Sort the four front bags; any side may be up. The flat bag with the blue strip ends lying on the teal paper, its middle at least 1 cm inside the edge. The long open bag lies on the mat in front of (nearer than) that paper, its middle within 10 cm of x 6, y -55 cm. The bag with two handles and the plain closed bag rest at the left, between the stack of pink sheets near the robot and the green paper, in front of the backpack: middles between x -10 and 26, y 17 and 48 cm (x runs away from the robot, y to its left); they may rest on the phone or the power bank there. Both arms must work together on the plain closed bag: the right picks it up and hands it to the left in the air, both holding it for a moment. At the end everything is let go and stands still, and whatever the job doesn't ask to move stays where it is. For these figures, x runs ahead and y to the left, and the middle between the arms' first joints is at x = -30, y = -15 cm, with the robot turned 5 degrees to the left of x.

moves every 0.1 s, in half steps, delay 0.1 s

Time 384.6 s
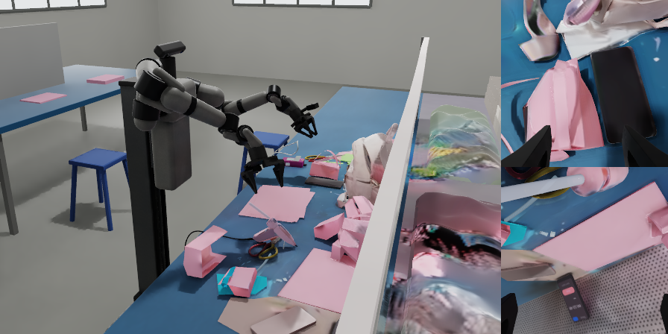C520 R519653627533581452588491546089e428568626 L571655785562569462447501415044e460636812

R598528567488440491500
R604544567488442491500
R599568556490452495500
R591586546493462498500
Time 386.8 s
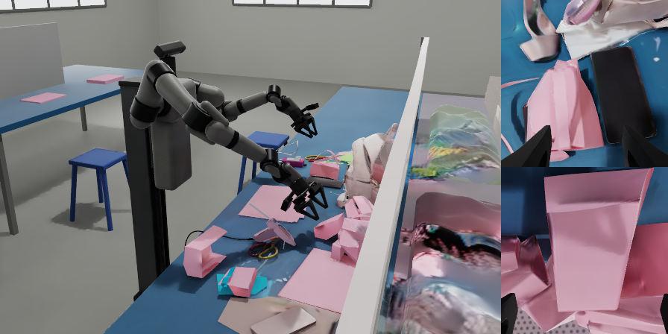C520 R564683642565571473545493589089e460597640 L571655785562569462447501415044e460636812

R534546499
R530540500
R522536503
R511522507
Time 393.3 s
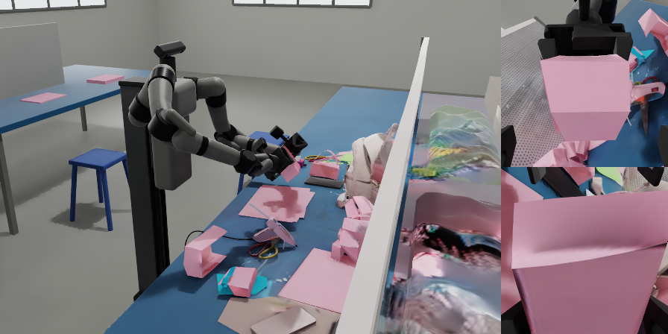C520 R535653683555538575567427488065e436597621 L534648703471494405435574515089e472652784

L474484433
L477490430
L482494438
L483492447
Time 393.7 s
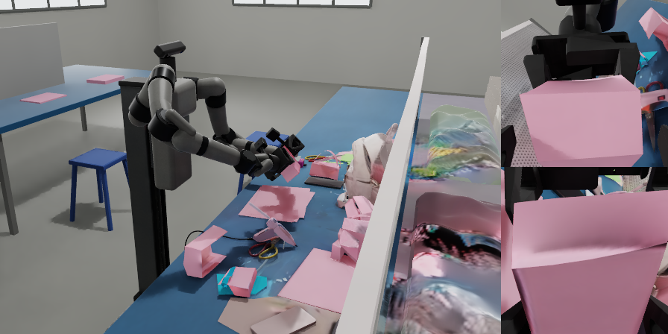C520 R535653683555537575567427488065e436597621 L530647691470494405437576515089e471654779

L492492471496498501492
L498494488496498501492
L501496497498498501485
L501498497498498501485e502496506
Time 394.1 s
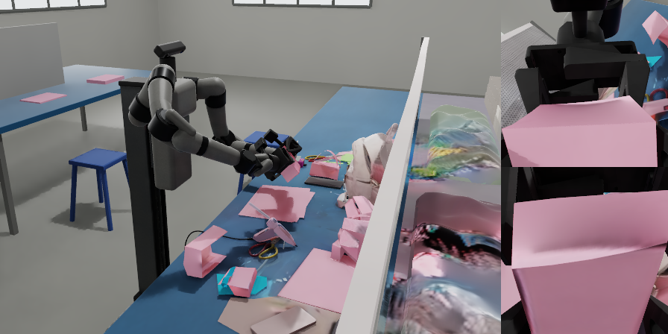C520 R535653682555537575567427488065e436597621 L528646686470493405437576515078e470656776

L499498498498498501485
L500498500498498501485
L500498500500500500492
L502498499500500500492
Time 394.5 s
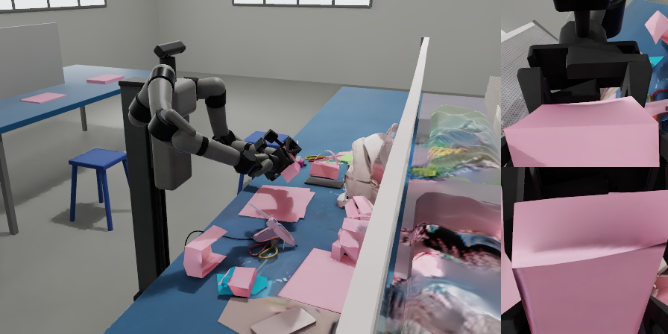C520 R535653682555537575567427488065e436597621 L528646686471493405436576514073e471656777

L500498500500500500492
hold
hold
hold
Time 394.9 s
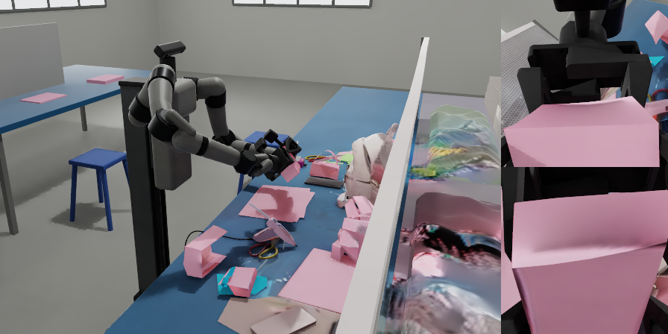C520 R535653683555537575567427488065e436597621 L528646686471493405436576514073e471655777

hold
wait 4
R500500500500502500526
R500500500498502501526
R497502499498500501519
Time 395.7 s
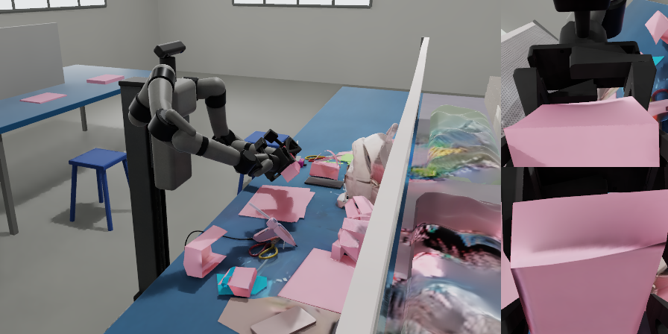C520 R535653683555537575567427487079e436597621 L528646686471493405436576514073e471655777

hold
R484494478 L509504531
R470484462 L520506561
R462474448 L528516590508498497490
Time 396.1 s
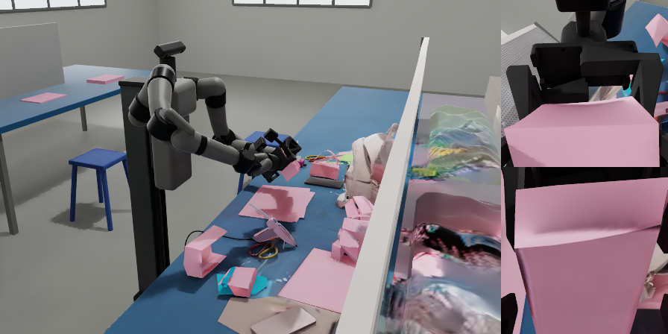C520 R534651680556537574566426487089e434596621 L529645689470491405436576513073e471654779

R460474446 L527522599518498496490
R464480458 L516536598539496490490
R472486468 L508548595556494484490
R481494488 L501552591566494483490
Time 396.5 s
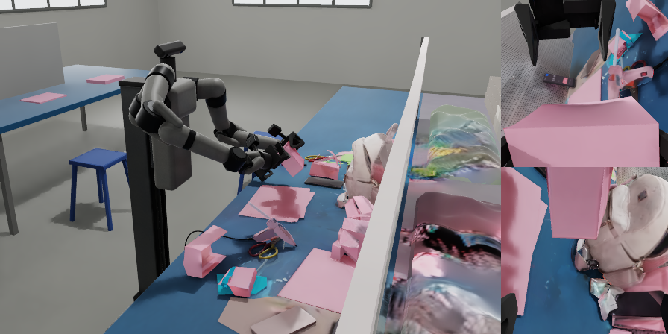C520 R527646670557537574566426487089e427590619 L533649708473510404440576524073e471648792

R489500500 L497554586569494484490e485430590
R494502506 L495556587569496484490e485426582
R494502506 L497552588568494482490
R493502505 L497552588566494483490
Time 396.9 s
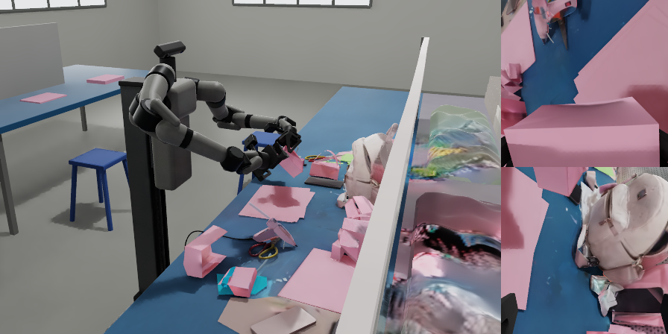C520 R526646669556537574566426487089e425589618 L534658725481555419448565556073e468635808

R495500504 L493554587567494485490
L494556589567494487490
L494554589569494484490
L494554589567494485490e483464523
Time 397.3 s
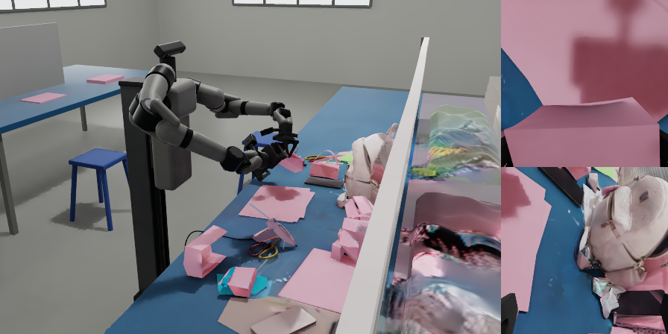C520 R526646669556537574566426487089e425589618 L534667742495588452452540578073e464626816

L491550588567494485490e486464520
L492552590567494487490
L491550588567494487490
L494560589561494487490
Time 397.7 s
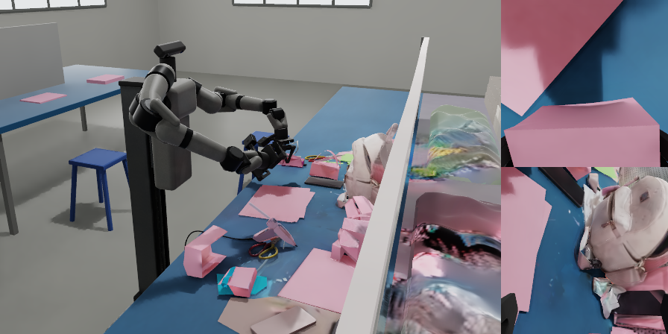C520 R526646669556537574566426487089e425589618 L535676760509600497451507587073e462620820

L497566586555496487490
L494572561531496493490e508478504
L493572534511500500490
L500558517
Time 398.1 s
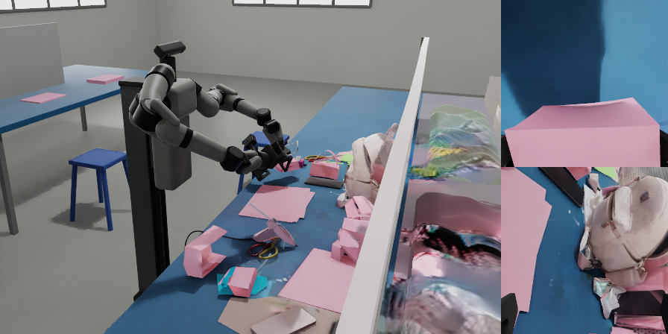C520 R525646669555537574566426487089e425589618 L534689773516595527449485585073e462616821

L503546514
L504522505
L505506507
L511498507
